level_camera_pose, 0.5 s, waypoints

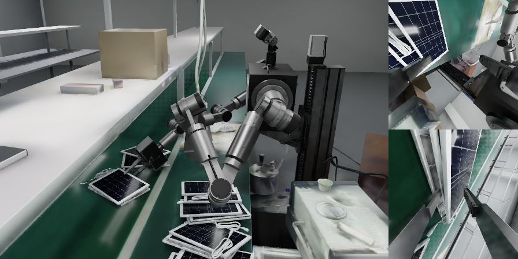R -287 688 1300, -72 55 -41, -35 -81 -47, 40. L 48 514 1175, 33 70 64, 9 -69 72, 88. Camera 728, 0 34 94, 100 0 0
R428672575428555459465419453040 L512628544533570564509431572088

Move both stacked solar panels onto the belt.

R434669579431562463460425448040 L512628544533570564509431571088
